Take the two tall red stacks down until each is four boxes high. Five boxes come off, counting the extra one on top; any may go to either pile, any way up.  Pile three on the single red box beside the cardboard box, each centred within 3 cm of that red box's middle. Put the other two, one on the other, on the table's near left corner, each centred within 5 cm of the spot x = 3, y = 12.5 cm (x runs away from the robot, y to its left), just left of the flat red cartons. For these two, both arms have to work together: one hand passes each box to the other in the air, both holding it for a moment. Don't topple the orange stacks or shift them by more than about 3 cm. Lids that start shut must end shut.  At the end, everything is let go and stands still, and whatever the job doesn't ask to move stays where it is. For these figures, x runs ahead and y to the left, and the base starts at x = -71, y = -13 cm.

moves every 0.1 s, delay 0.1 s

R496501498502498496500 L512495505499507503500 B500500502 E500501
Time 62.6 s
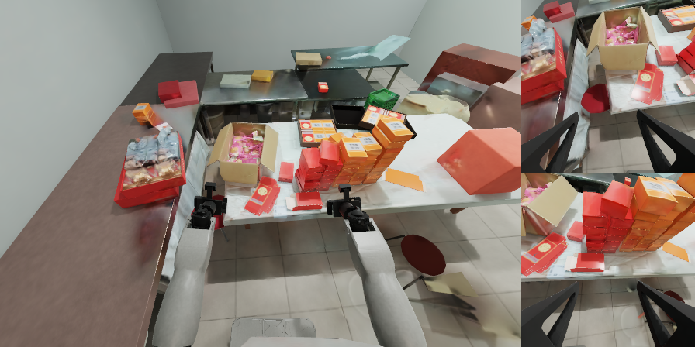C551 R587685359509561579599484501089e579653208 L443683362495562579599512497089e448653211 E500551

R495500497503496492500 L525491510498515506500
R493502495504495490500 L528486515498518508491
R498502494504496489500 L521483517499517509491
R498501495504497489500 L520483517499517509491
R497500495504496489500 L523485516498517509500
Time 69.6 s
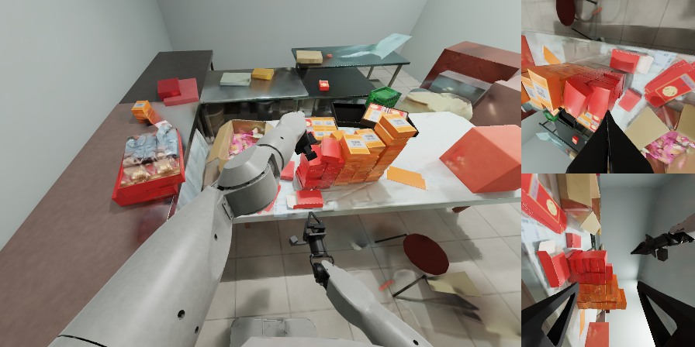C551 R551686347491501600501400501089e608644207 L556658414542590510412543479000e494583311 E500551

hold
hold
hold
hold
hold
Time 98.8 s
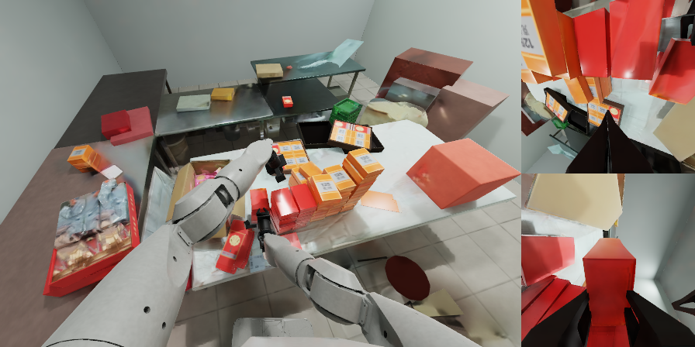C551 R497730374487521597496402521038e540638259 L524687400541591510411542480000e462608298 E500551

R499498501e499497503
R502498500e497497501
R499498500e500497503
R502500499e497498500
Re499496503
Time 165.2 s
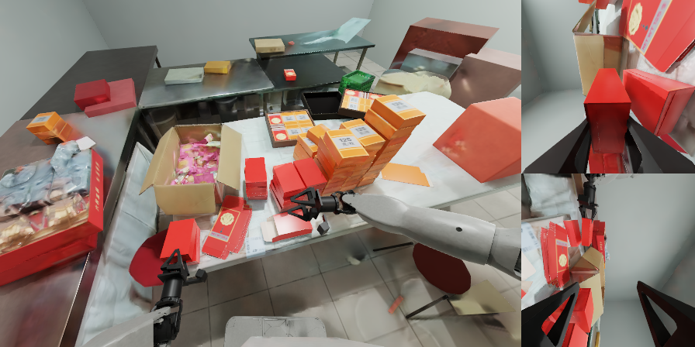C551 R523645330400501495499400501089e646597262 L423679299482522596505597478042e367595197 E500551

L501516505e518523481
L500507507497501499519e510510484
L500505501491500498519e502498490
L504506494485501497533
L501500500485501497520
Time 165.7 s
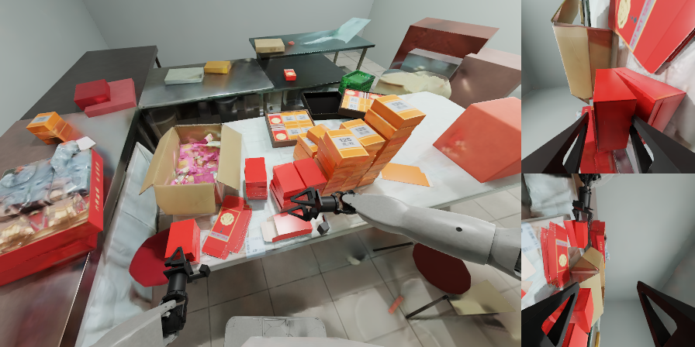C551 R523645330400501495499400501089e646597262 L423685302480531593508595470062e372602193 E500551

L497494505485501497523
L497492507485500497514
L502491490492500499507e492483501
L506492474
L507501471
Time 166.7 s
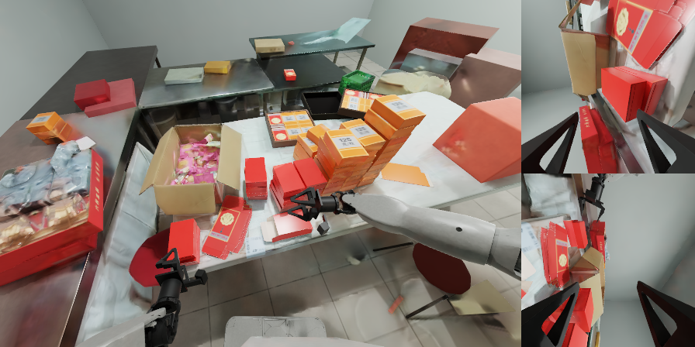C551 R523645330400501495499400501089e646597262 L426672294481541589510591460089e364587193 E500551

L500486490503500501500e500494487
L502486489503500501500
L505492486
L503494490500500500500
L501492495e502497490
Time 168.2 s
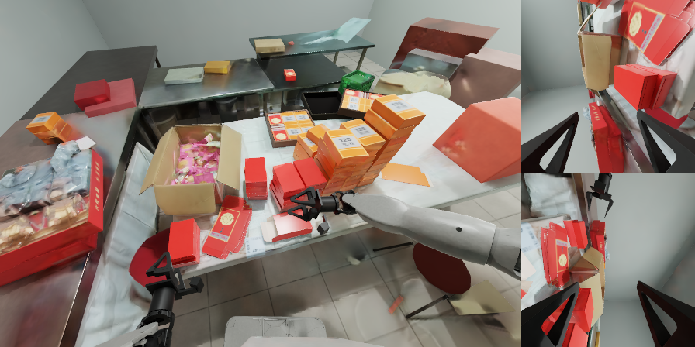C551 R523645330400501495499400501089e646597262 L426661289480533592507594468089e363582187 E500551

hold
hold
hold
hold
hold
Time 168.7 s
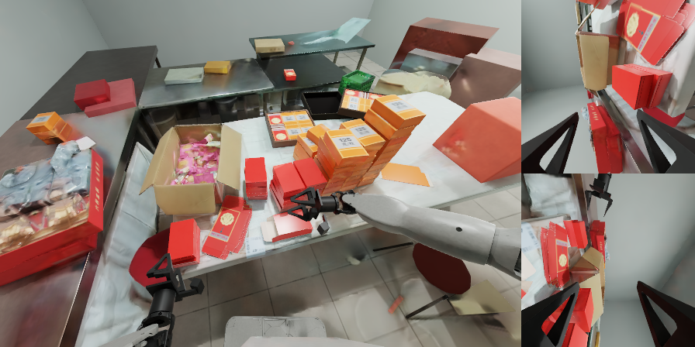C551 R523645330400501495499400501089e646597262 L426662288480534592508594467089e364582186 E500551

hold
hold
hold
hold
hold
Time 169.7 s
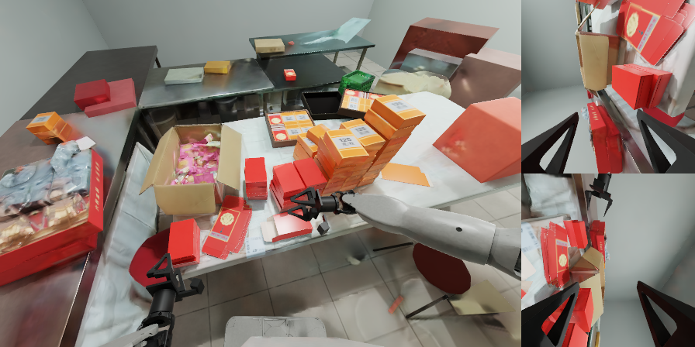C551 R523645330400501495499400501089e646597262 L426662288480534592508594467089e364582186 E500551

done
